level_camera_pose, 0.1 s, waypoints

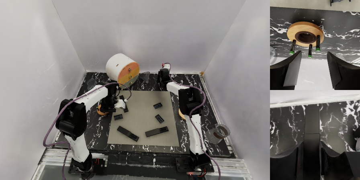R 216 762 725, 12 47 88, 99 2 -14, 34. L -236 728 421, -15 99 5, 0 5 -100, 54. Camera 817, -2 78 62, 100 3 0
R554690431512547588599502486034 L441682355485599505500505400054

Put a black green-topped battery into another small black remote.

R558696432517547587598501480018 L440687353483598499500499400054
